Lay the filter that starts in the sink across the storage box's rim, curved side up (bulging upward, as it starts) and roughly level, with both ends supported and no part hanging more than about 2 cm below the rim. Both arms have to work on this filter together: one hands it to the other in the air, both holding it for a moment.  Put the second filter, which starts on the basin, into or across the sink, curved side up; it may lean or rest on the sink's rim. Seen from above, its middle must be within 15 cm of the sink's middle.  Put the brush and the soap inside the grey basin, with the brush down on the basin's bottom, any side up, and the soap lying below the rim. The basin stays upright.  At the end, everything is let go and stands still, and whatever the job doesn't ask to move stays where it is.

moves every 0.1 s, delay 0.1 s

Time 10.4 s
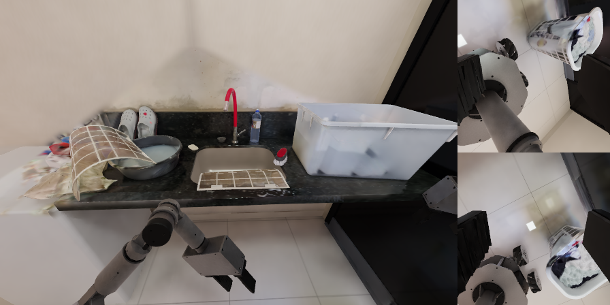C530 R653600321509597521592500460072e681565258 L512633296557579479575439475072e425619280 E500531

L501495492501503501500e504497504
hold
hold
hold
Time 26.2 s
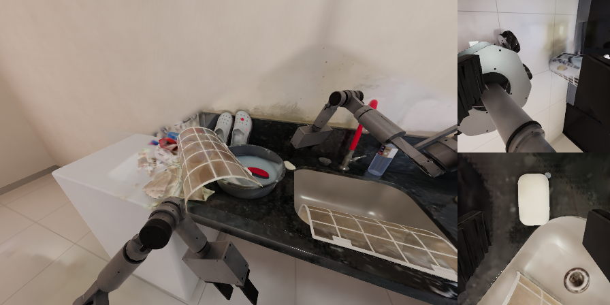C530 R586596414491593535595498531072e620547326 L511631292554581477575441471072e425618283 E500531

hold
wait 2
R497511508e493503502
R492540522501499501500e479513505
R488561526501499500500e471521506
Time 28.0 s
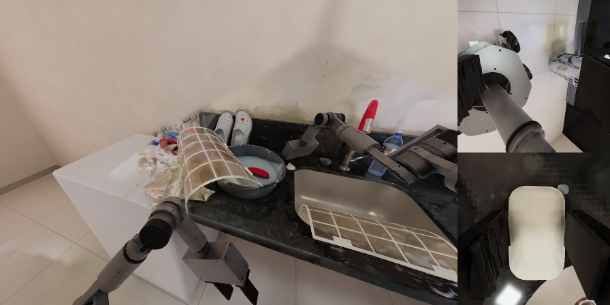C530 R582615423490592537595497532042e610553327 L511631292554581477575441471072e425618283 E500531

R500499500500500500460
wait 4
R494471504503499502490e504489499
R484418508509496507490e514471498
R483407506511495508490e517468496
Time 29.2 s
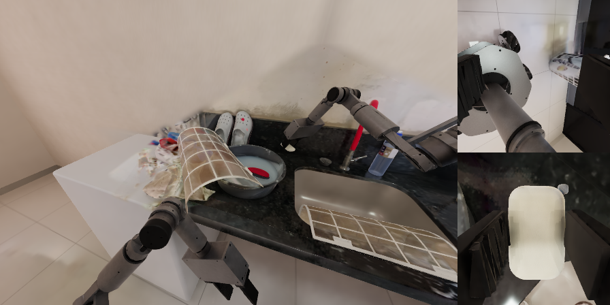C530 R577588425480587546593502537042e614544327 L511631292554581477575441471072e425618283 E500531

hold
R465493497503493500490e491499501
R399480485508478501490e473497503
R386479477508475501490e469496503
R441488485504487500490e483497502
R489497496
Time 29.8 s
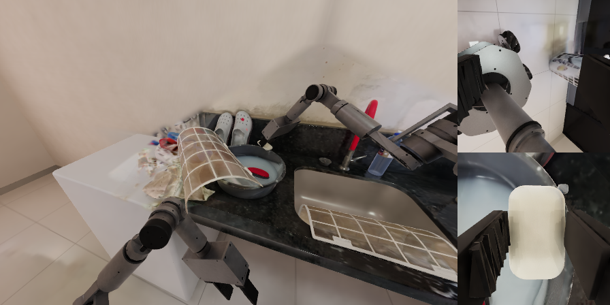C530 R543582418467582547581499559042e606543327 L511631292554581477575441471072e425618283 E500531

hold
hold
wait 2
R492528497498498498490e495510501
R476581489494494495490e483527502
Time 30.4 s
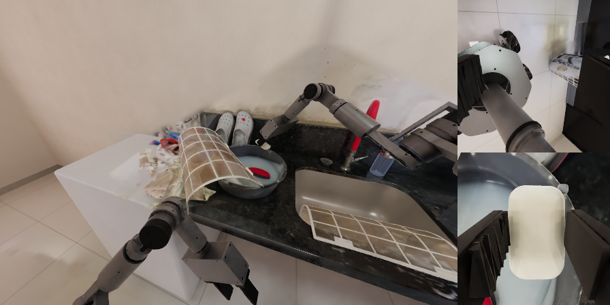C530 R542583418468582546580498560042e605544327 L511631292554581477575441471072e425618283 E500531

R474593484493493494490e480531501
R488549489496497496490e489516500
R497510497
hold
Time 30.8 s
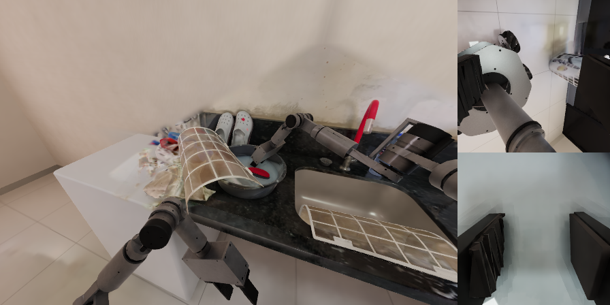C530 R536610413471588538576497565042e600552328 L511631292554581477575441471072e425618283 E500531

hold
hold
hold
R500500500500500500517
R500500500500500500517
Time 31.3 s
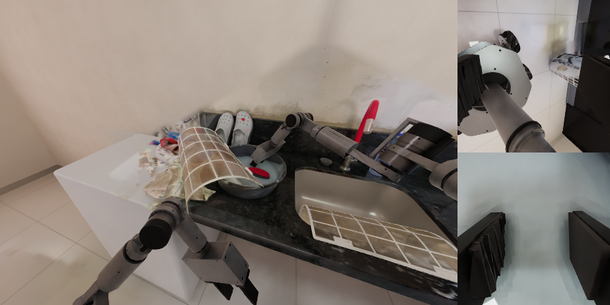C530 R536610413471588538576497565045e600552328 L511631292554581477575441471072e425618283 E500531

R501500500500500500510
hold
hold
hold
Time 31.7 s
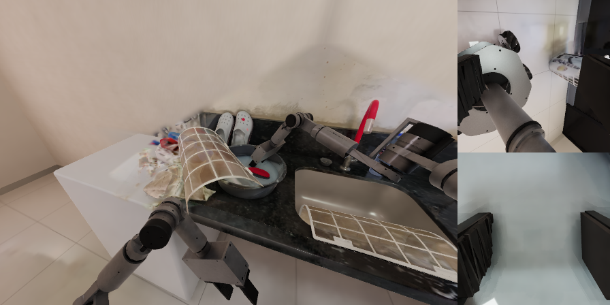C530 R536610413471588538576497565058e601551328 L511631292554581477575441471072e425618283 E500531

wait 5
R503488499e504493500
R512458495500501501500e516477499
R526425487501504502500e532458495
R541408473500506502500e547445488
R554410457497507501500e554442478
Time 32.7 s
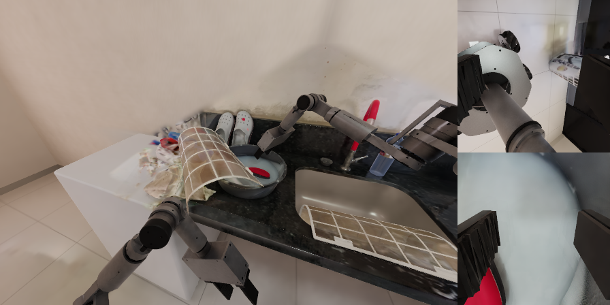C530 R543588408470587538579499562058e609540326 L511631292554581477575441471072e425618283 E500531

R560424445495508500500e555449471
R559443441494509499500e552460467
R550464447493507499500e542473470
R531481466495504500500e526486480
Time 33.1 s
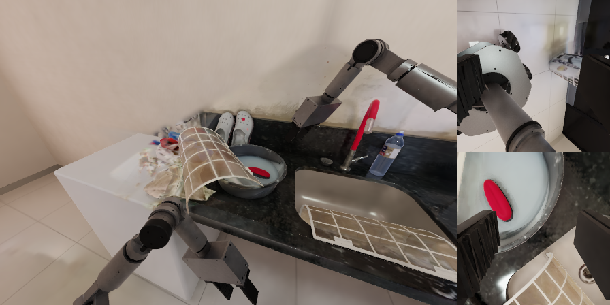C530 R569558383476591533586504552058e631521315 L511631292554581477575441471072e425618283 E500531

R512493488e511495492
R502498498
hold
hold
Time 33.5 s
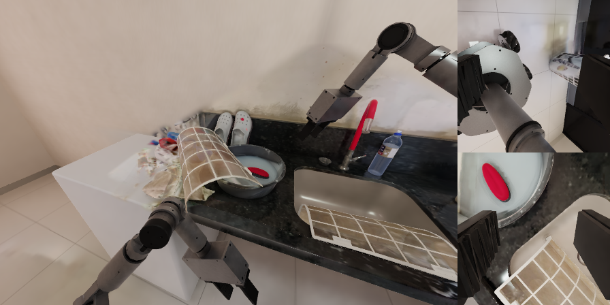C530 R572556380476592532586505550058e637518311 L511631292554581477575441471072e425618283 E500531

hold
R502496500501502501500e504499497
R510486498503505505500e515495489
R519473494504508510500e528493477
R527465488504512515500e539494467
R531462482504514520500e547500458
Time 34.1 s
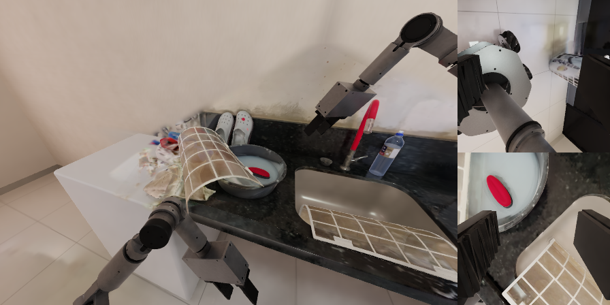C530 R578549378470588537590513542058e645517304 L511631292554581477575441471072e425618283 E500531

R532465476503515525500e551510452
R527470470500514529500e549522451
R520476467497511532500e544532454
R512482467495509533500e537541460
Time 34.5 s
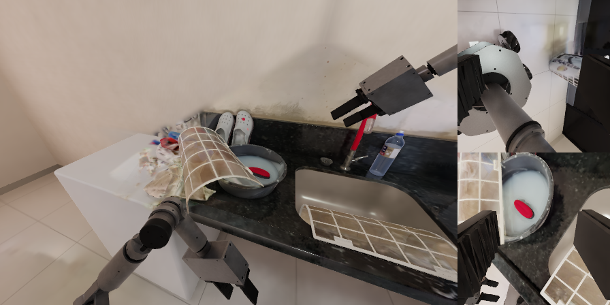C530 R589536367447571547585548523058e664522286 L511631292554581477575441471072e425618283 E500531

R504487468493506532500e528545468
R498490472493503528500e519542477
R497494479494501521500e512533484
R497496488497500512500e506521493
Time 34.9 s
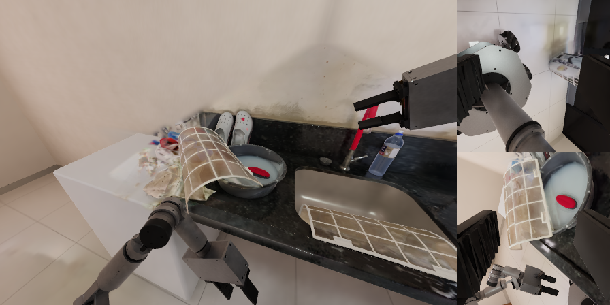C530 R590530355425548546557581510058e675538274 L511631292554581477575441471072e425618283 E500531

R499497496499500505500e502509499
R499498499
hold
hold
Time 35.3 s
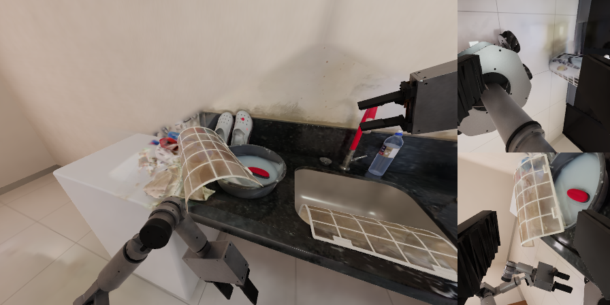C530 R589530352421543545551586508058e677543272 L511631292554581477575441471072e425618283 E500531

hold
B498498495
B495495489
B492492484
B489490482
B488489480
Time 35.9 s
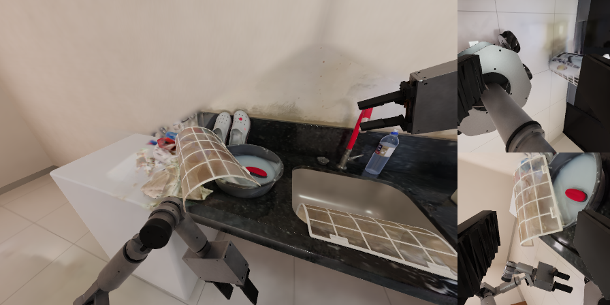C530 R592530351422543545551586508058e678543270 L513631292554581476575441470072e427618283 E500531

B488489479
B488489479
B488490479
B488490479
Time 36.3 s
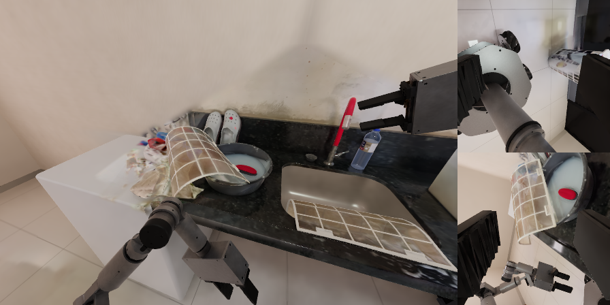C530 R587530352421543545551586508058e674543271 L509631292554581477575441471072e423618283 E500531

B488490480
B488490480
B488489480
B489489479
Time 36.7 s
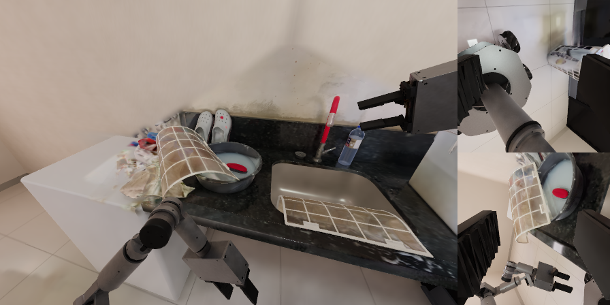C531 R588535354421543543551586509058e677548275 L511636292555581478576441472072e425623282 E500531

B489489479
B489489479
B488490479
B488490480
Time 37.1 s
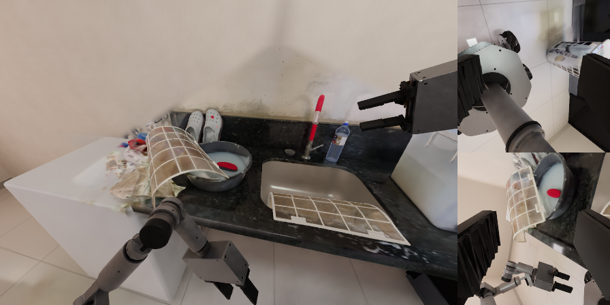C530 R590526351421543544551586508058e677539271 L512627291554581477575441471072e426614281 E500531

B488490480
B488489480
B488489480
B488489479
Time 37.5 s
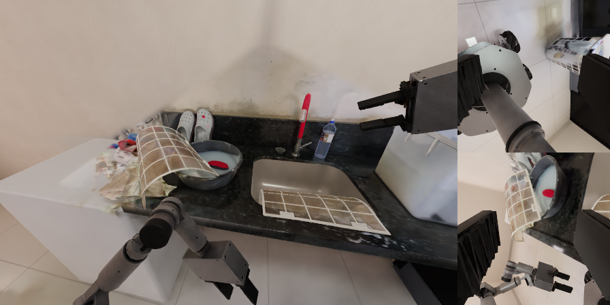C530 R589529352421543545551586508058e676542272 L511630292554581477575441471072e425617283 E500531

B488489479
B488489479
B488489480
B488489480
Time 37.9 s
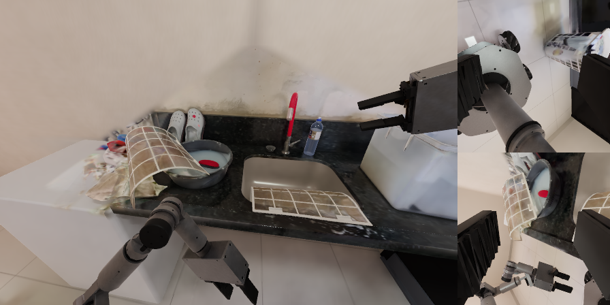C530 R589533351421543544551586508058e676546271 L511634291554581477575441471072e425621281 E500531

B489490480
B489490479
B489490479
B488489479
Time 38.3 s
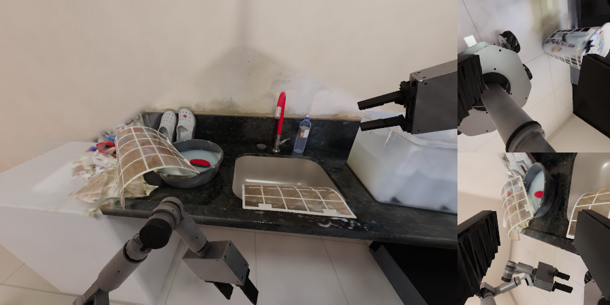C530 R588530353421543545551586508058e675543272 L509632293554581477575441470072e423618284 E500531

B488489479
B488489480
B488489480
B488489480
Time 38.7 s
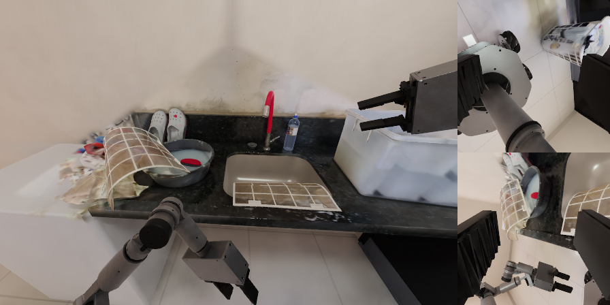C530 R589528351421543545551586508058e676541270 L510630291554581477575441471072e424616282 E500531

B488489480
B489489479
B489489479
B489489479
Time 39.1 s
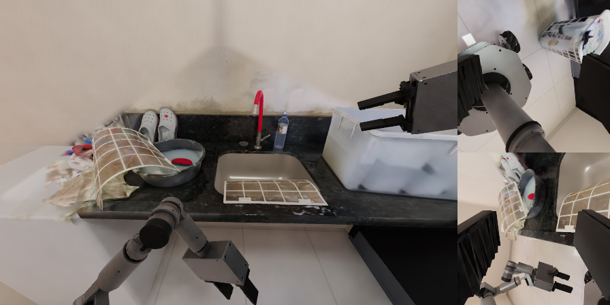C530 R590527352422543545551586508058e677540272 L512629292554581477575441470072e426616283 E500531

B488489479
B488489480
B488489480
B488489480
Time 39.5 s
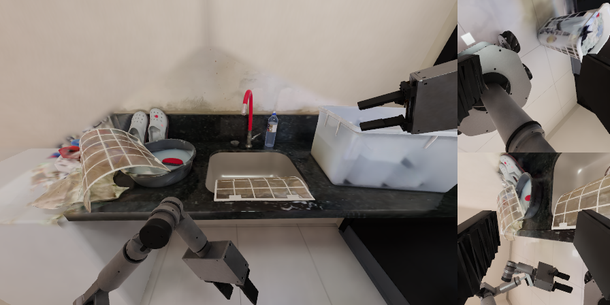C530 R591529349422543546551586507058e677542267 L512631290554581476575441470072e426617282 E500531

B489489479
B489490479
B489490479
B488490479
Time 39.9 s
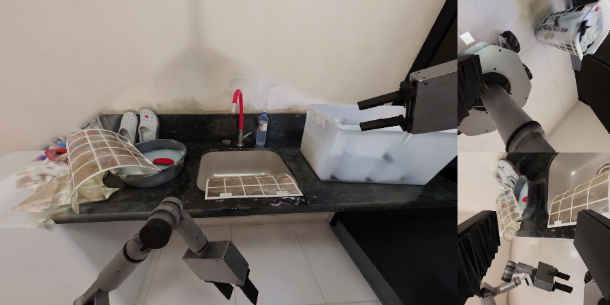C530 R589530351421543545551586508058e676543271 L510631291554581477575441471072e425618282 E500531

B488489480
B488489480
B488489480
B489489479
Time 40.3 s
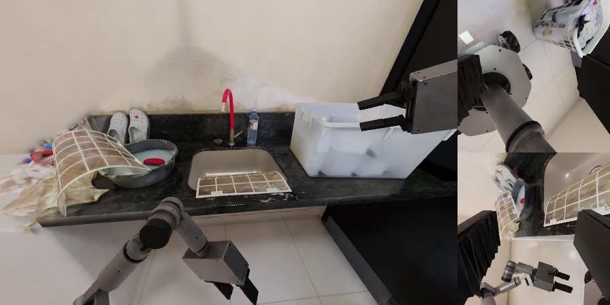C530 R590531351421543545551586508058e677544271 L511633291554581477575441471072e425619282 E500531

B492492485
B495494491
hold
hold
